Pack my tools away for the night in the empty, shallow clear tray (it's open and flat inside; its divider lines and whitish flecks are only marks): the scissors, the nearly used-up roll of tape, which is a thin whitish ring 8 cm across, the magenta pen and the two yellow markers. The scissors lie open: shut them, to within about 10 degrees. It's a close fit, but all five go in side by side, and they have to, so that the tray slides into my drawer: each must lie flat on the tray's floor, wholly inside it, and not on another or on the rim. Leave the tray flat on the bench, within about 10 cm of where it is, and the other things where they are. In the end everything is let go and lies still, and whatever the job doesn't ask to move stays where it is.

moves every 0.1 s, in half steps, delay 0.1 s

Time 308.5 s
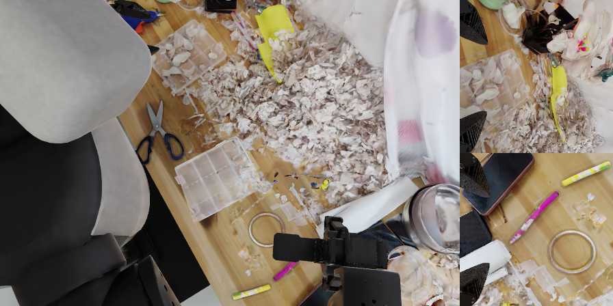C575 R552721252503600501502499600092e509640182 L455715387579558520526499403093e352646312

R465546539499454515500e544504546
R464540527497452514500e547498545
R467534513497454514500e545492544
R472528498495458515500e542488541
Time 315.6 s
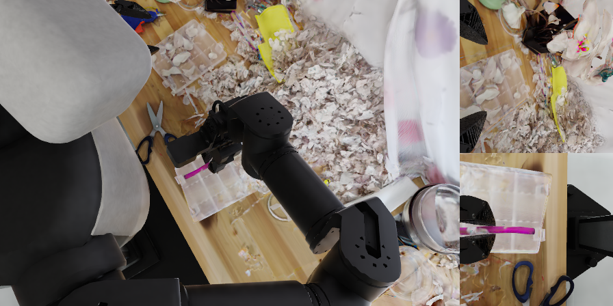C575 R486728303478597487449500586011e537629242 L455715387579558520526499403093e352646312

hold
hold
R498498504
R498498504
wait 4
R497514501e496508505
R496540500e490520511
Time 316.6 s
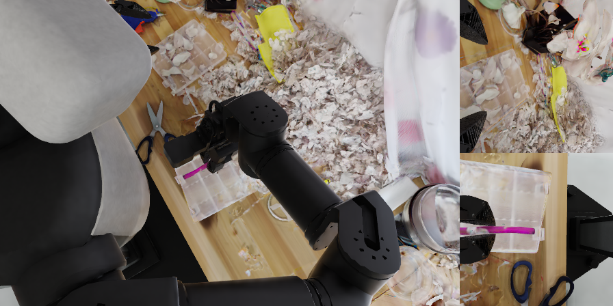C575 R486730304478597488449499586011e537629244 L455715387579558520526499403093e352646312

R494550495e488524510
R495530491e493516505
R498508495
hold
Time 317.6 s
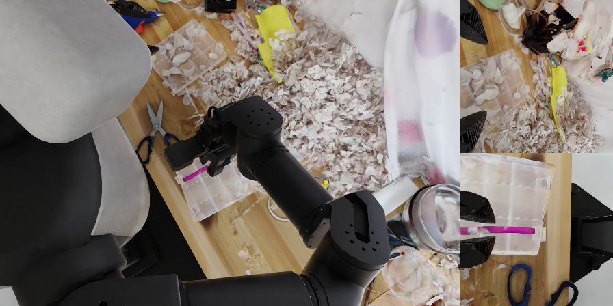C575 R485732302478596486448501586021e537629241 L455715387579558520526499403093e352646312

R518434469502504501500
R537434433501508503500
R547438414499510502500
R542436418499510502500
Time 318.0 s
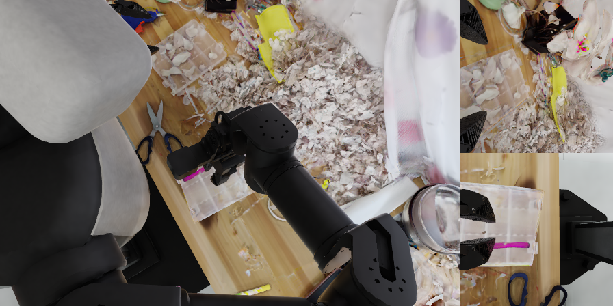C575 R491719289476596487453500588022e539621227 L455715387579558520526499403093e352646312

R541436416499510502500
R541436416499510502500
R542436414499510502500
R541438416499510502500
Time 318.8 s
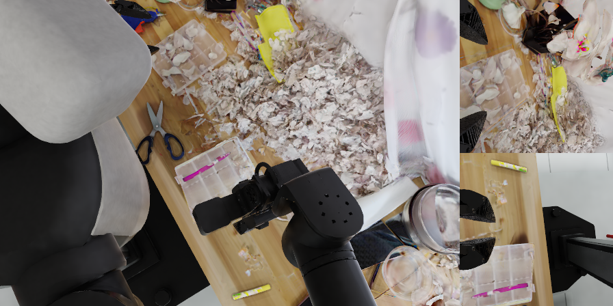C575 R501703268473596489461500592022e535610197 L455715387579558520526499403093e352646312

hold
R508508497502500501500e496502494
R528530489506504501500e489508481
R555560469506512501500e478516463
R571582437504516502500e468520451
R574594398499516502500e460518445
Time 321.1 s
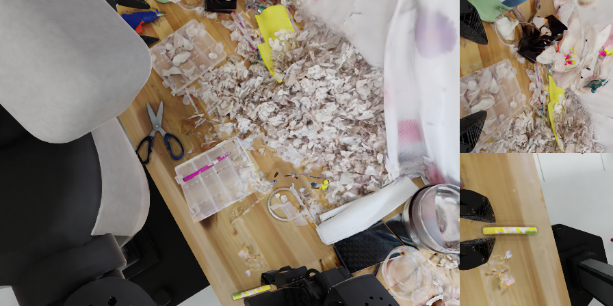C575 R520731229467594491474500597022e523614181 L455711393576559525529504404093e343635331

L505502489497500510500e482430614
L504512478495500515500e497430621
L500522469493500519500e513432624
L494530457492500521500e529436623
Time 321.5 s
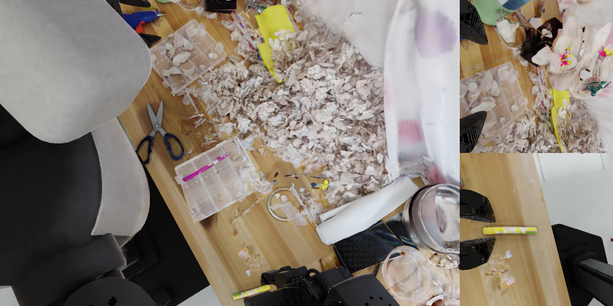C575 R520731229467594491474500597022e523614181 L456712391570567526532505405093e342622354

L483540447490500524500e542444619
L474548439488500530500e556454612
L465550434489500532500e567464604
L457546432492502534500e572474593
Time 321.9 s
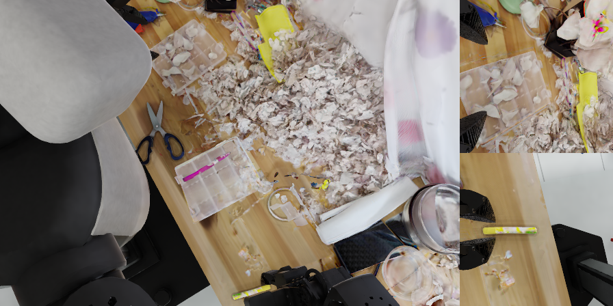C575 R520731229467594491474500597022e523614181 L449722380552582523534505406093e353612378

L451544432493502532500e573484578
L448538434494504530500e570492566
L446532442495504529500e566498552
L454522453497504525500e554502540
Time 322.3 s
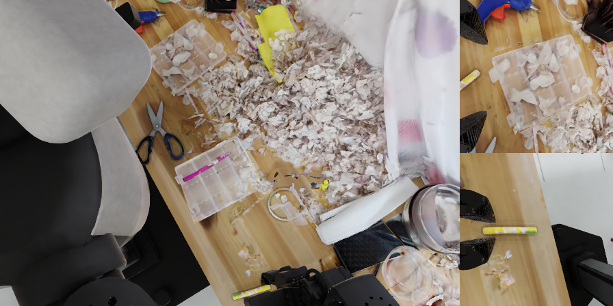C575 R520731229467594491474500597022e523614181 L439729369533592521532510406093e366610390

L467514466497504519500e542504527
L480508477499502511500e526504515
L492502489e511502505
L498500495
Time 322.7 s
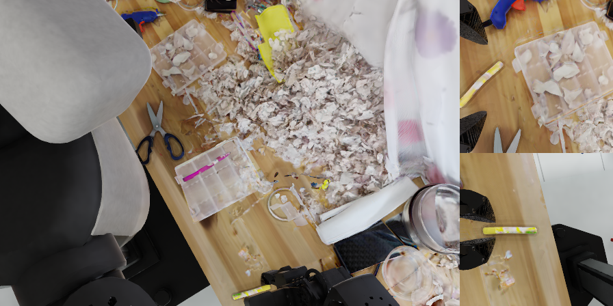C575 R520731229467594491474500597022e523614181 L435731366527594520530512405093e371611394

hold
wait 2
L501500498497498501500e498500499
L501500498493488501500e498502499
L503502499490476502500e498504499
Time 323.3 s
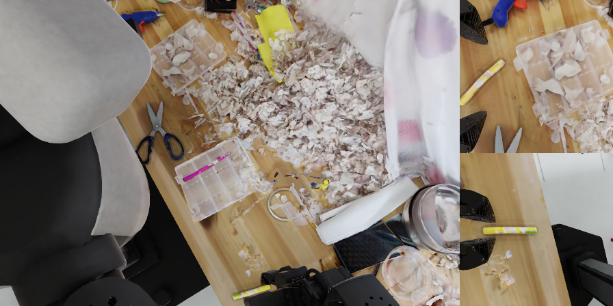C575 R520731229467594491474500597022e523614181 L435731365526595519533509406093e371611394

L504504502488464503500e499508497
L505504504485456504500e499510497
L502504505483450507500e499510497
L500506504482446509500e503512499
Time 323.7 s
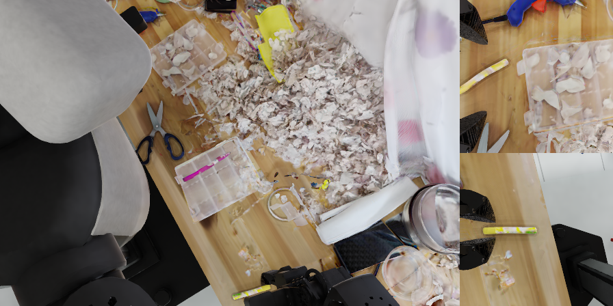C575 R520731229467594491474500597022e523614181 L435731365517598514560501420093e371612394

L503506504483448507500e504512500
L497506501484450510500e504512500
L496506500485454513500e504512500
L496504498487462509500e504510500
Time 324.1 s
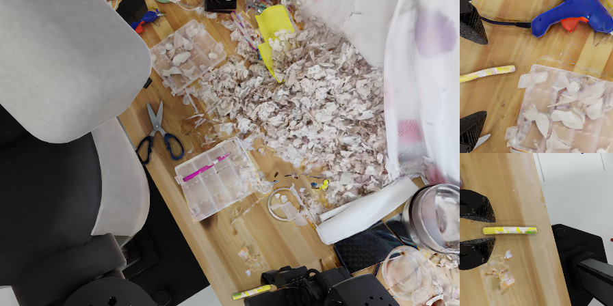C575 R520731229467594491474500597022e523614181 L434732364505600506585499447093e372615394

L498504499490472506500e504508500
L496504498495484506500e502506501
L499502502498494504500e502504501
hold
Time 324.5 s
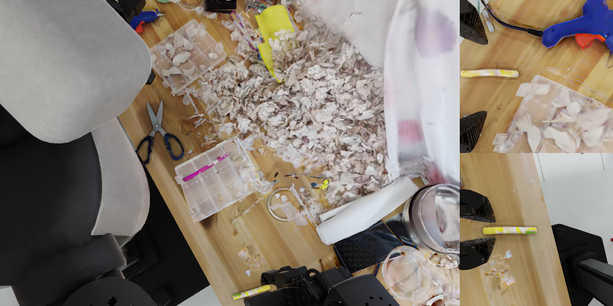C575 R520731229467594491474500597022e523614181 L434733364501600501591500459093e372616394

hold
hold
hold
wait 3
L498502499500500500460
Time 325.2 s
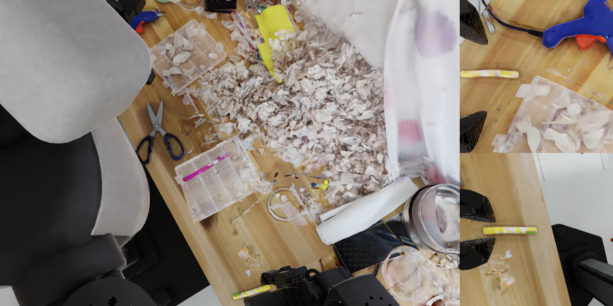C575 R520731229467594491474500597022e523614181 L434733364501600501591500459090e372616394

L493504496500498500460
L488504497500498500460
L485506495500500500460
L489508495500502500467
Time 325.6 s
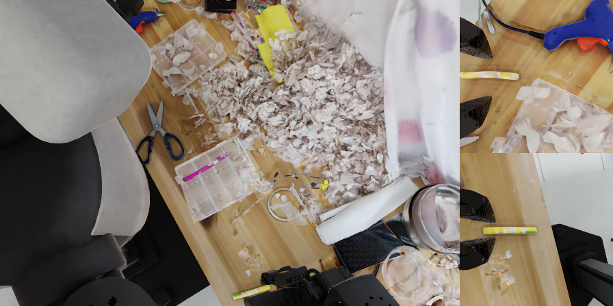C575 R520731229467594491474500597022e523614181 L432734364501600501592499460040e372616394

L494510495500502500477
L496510498500500500489
L499508502
L499506502
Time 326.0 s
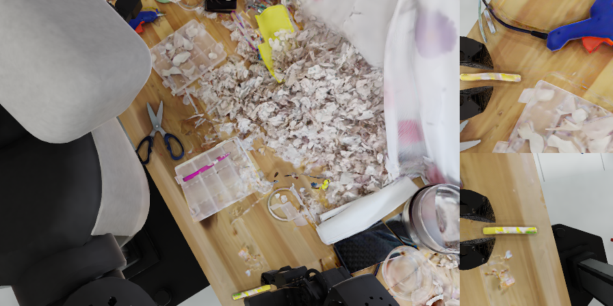C575 R520731229467594491474500597022e523614181 L432736363501600501592499460023e371617393

L500506500
L498506499
L498506499
L500500500
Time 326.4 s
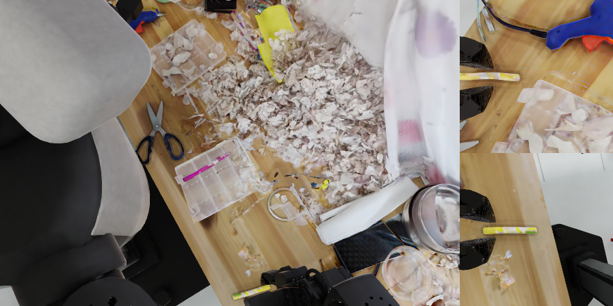C575 R520731229467594491474500597022e523614181 L432736363501600502591499459024e370618392

hold
L500498500
hold
hold
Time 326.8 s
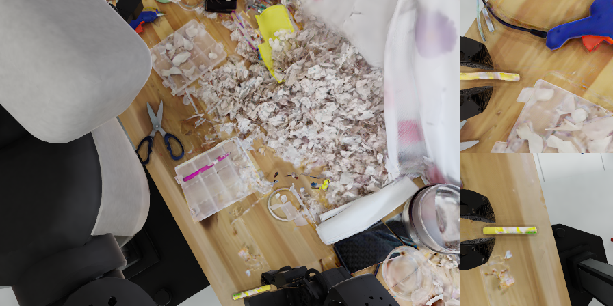C575 R520731229467594491474500597022e523614181 L432736363501600502592499460023e370618392

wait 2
L498498499500500500477
L498496499500500500477
L500496500500502500485
L500498500500502500490
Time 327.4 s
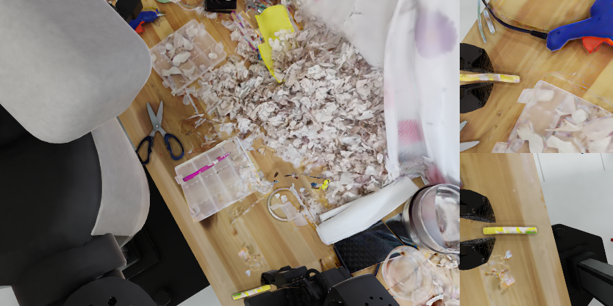C575 R520731229467594491474500597022e523614181 L432736363501600502591500459011e373615394

L500474500500500500490
L501448498500500500490
L524436469502520501490
L538436436501538503490
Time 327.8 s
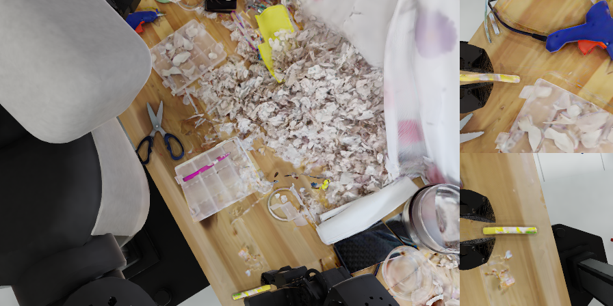C575 R520731229467594491474500597022e523614181 L433727362500600503589501455011e385607401

L558438417497536496490e603488530
L563436417499540497490
L535462446498526499490
L515488478498510499490
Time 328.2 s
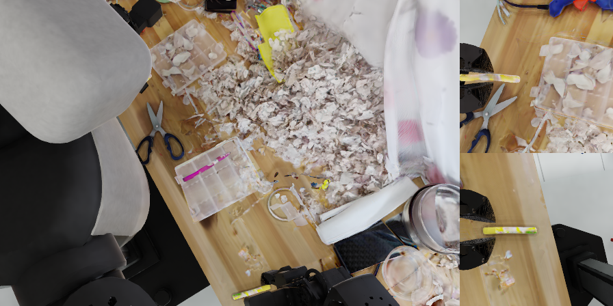C575 R520731229467594491474500597022e523614181 L444716348502600501577499436011e399604405

hold
hold
hold
hold
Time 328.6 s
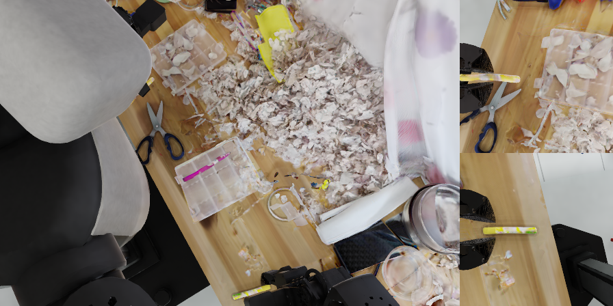C575 R520731229467594491474500597022e523614181 L444716348501600501577500436011e405604405

L502502505502500501490e508500502
L507508512505504503490e530498503
L519514520509510504490e559496502
L535520524513516506490e587498500
L556522518513520504490e611502492
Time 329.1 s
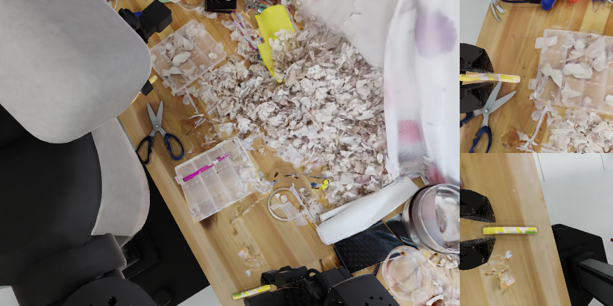C575 R520731229467594491474500597022e523614181 L447719351498600506573506432011e414604405

L573524500513522502490e628508480
L588524474511524501490e639518466
L599524439507524499490e645528449
L605520404502524496490e641536431
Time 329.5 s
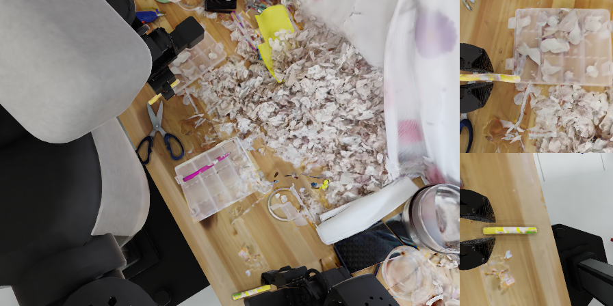C575 R520731229467594491474500597022e523614181 L463724347498599514562512422011e439606398

L597514369495522496490e629540418
L584508345490520497490e615542410
L566500332486518497490e598540403
L549492332486514497490e579536407
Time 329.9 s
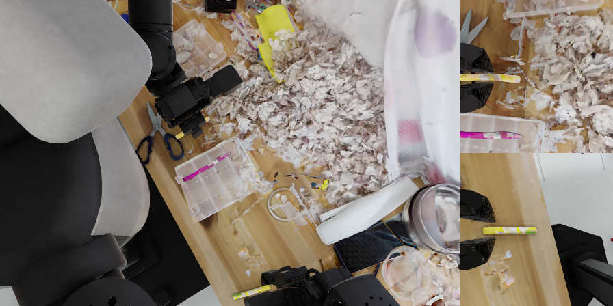C575 R520731229467594491474500597022e523614181 L480726315501600508550506414011e464614380

L529486349485510499490e558532417
L516486381487508500490e540524437
L511490427491504500490e521514461
L504496469e509506482
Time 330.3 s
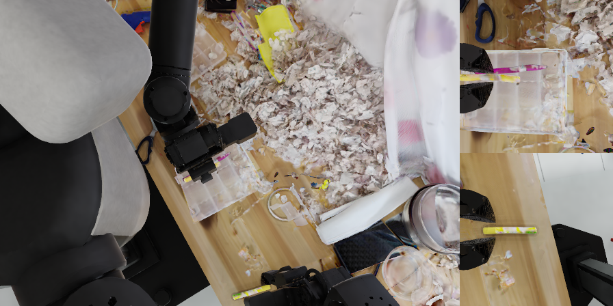C575 R520731229467594491474500597022e523614181 L483724295501600500546500411011e472619370

L501498494
hold
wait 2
L502524501e498516495
L499568502e489550490
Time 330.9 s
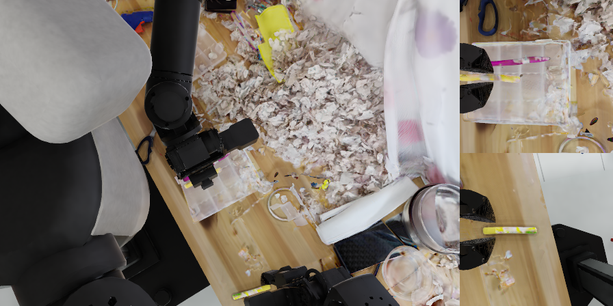C575 R520731229467594491474500597022e523614181 L484727294502600499546498411011e472622368

L493584505e486562489
L487552505e490538493
L495516502
hold
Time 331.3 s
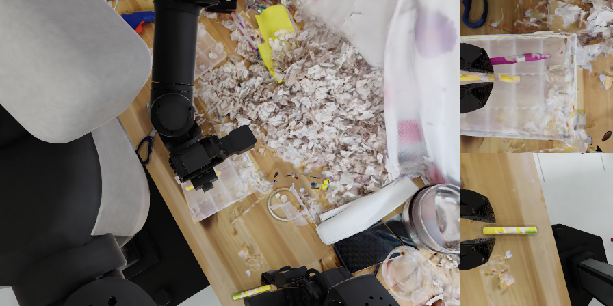C575 R520731229467594491474500597022e523614181 L483735295501600500546499411011e470627367

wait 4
L500500500502502501514
L500500500502502501512
L499474502500500500509e484510519
L501448503e480504528
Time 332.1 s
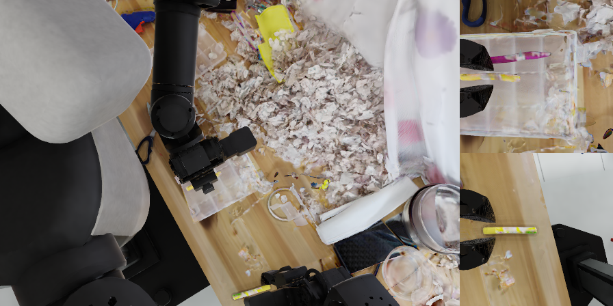C575 R520731229467594491474500597022e523614181 L483732296501600501546501411021e468628369

L483456512496484500500
L470474530495472502500
L454488544495466506500
L454490544493466505500e440518555
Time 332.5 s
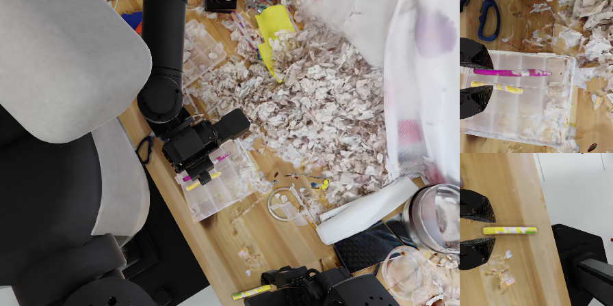C575 R520731229467594491474500597022e523614181 L478727301500600499560499420021e462629377

L453488542494466504500e434518552
L453488542494464504500
L454488540493466505500
L455488542493466505500
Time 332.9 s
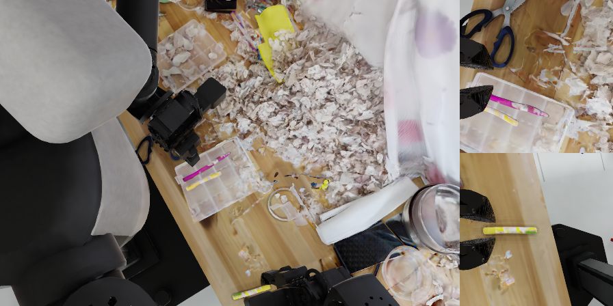C575 R520731229467594491474500597022e523614181 L470725310499600494578497437021e449632387

L457488543496464505500
L457488542496464505500
L456488541494466504500
L457488543494466504500
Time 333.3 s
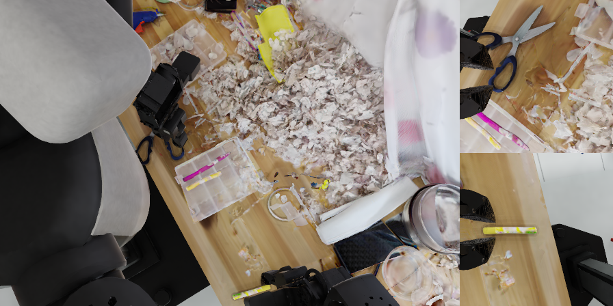C575 R520731229467594491474500597022e523614181 L461723320499599490592497462021e432631395

L458488540493468505500
L466490533494472504500
L476492526496478503500
L485494513499488502500
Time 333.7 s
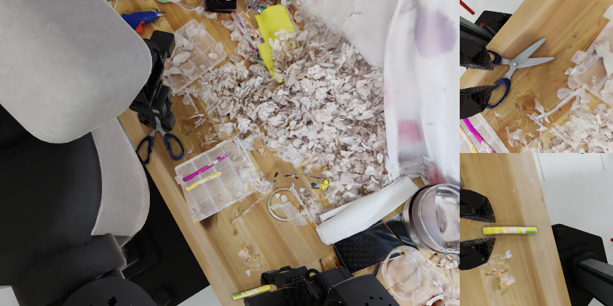C575 R520731229467594491474500597022e523614181 L455722326498599487598499479021e419630399

L490494511497490501500
L488494510497490501500
L487496514499488502500
L488496510497490501500
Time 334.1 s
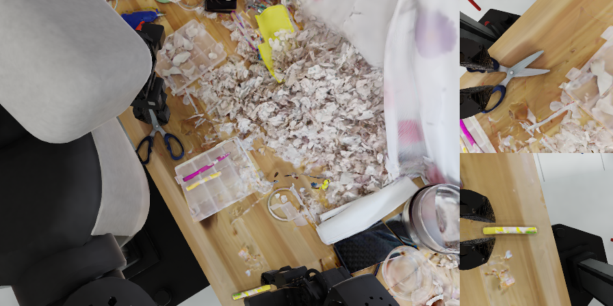C575 R520731229467594491474500597022e523614181 L452721329499599486599499486021e413628400

L489496508497492501500
L491494509497492501500
L491494509497492501500
L494496508500494500500
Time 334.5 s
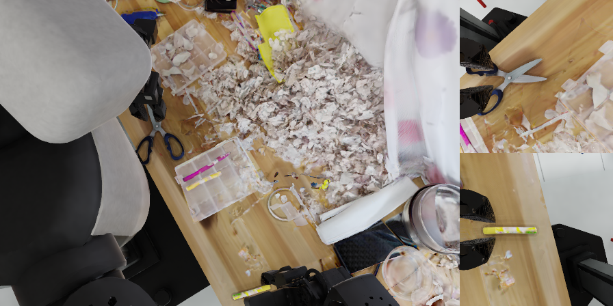C575 R520731229467594491474500597022e523614181 L451720331499599485600500492021e409627401

L497498501
hold
L499498497
hold
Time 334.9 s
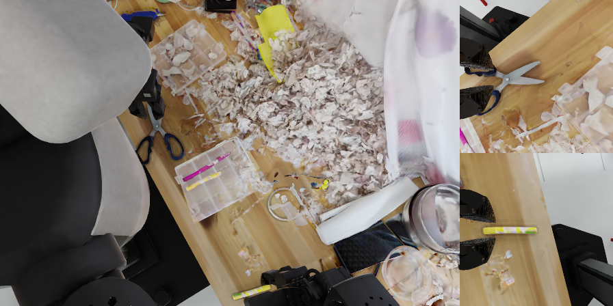C575 R520731229467594492475500597022e523614182 L450720331499599485600500492021e408627401

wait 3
R500510500e505504504
R499526502e507510512
R497532501e509514513
R496518500e505508509
R498506499
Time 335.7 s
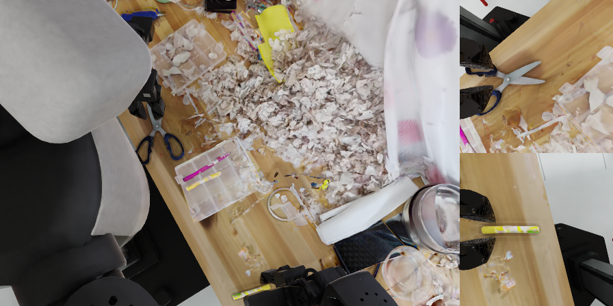C575 R519735229467594491474500597022e524615183 L450720331499599485600500492021e408627401

hold
hold
hold
R501500503500500500478
R500500500500500500478
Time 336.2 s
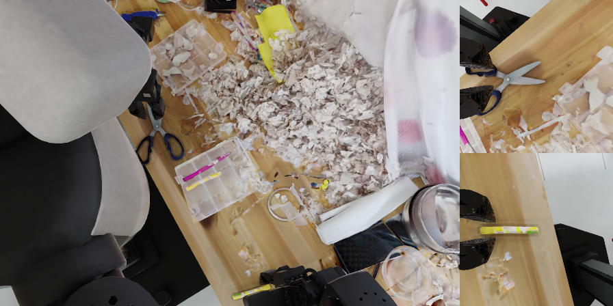C575 R520735229467594491474500597012e524615183 L450720331499599485600500492021e408627401

R500500500500500500486
R500500500500500500491
R500474500500500500491
R500448500500500500491
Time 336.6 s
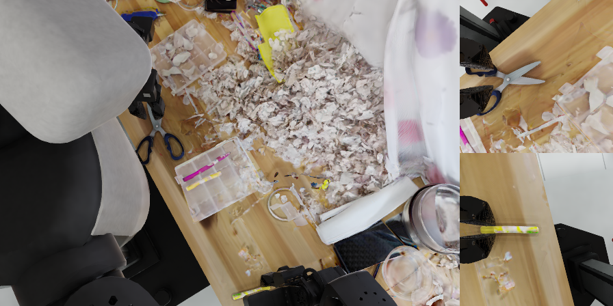C575 R519734229467594491474500597010e524615182 L450720331499599485600500492021e408627401

R487434536501498498491
R473434574501494498491
R459434593504490502491
R461436592502488501491
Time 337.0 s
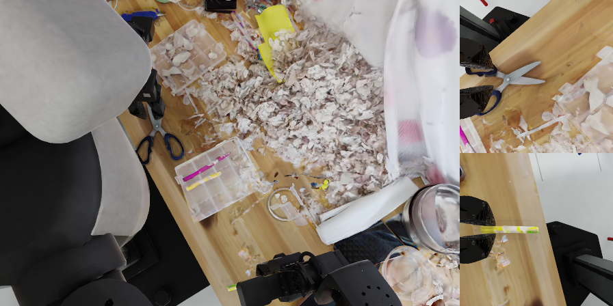C575 R513719242467594489471501596010e525613183 L450720331499599485600500492021e408627401

R462436591503488499491
R460436592503490499491
R476462553503494499491
R493486519
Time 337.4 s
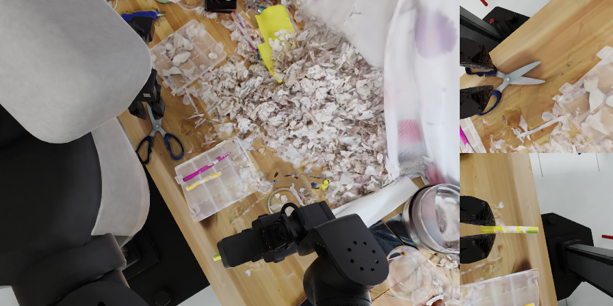C575 R507710256468594489466500594010e528613187 L450720331499599485600500492021e408627401

hold
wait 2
R501504507e505504509
R495516529499496502491e519514534
R484532559499494502491e536528567
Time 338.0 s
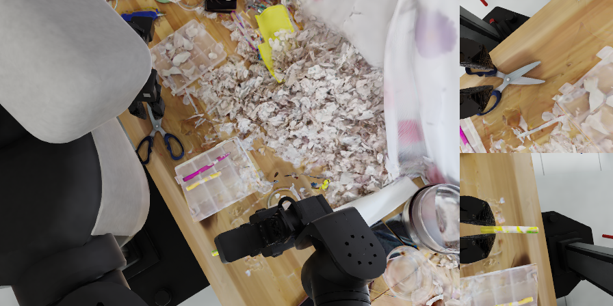C575 R508711258468594488465500594010e531615193 L450720331499599485600500492021e408627401

R470544583498492504491e543538594
R458552595498490504491e540546615
R449556604499488502491e530548626
R442552601500488500491e518544627
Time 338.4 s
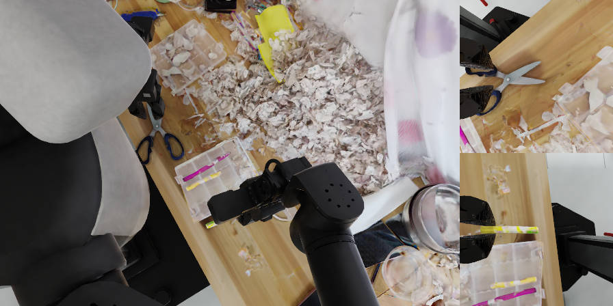C575 R500722280468594486459500591010e537623214 L450720331499599485600500492021e408627401

R440544591501488498491e508538615
R448534570501490498491e499528593
R464522542e496518558
R484510514e498508523
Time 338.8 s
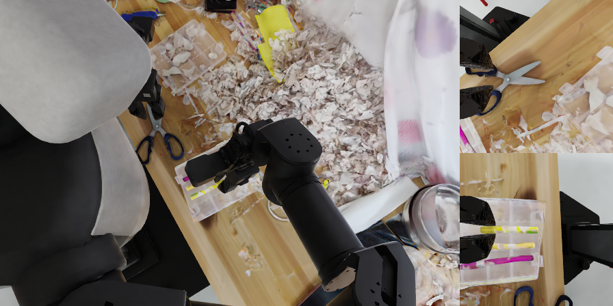C575 R491727292470594485454500589010e538628229 L450720331499599485600500492021e408627401

R496504500
hold
hold
R496502498
R496502498
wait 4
R500510500
R500520500
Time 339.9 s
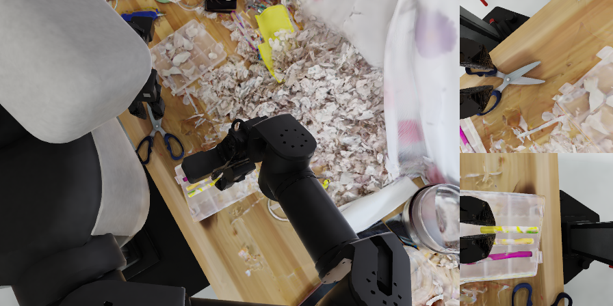C575 R491728292470594485455500589010e538629231 L450720331499599485600500492021e408627401

R501526498
R501526498
R501516498
R499510502
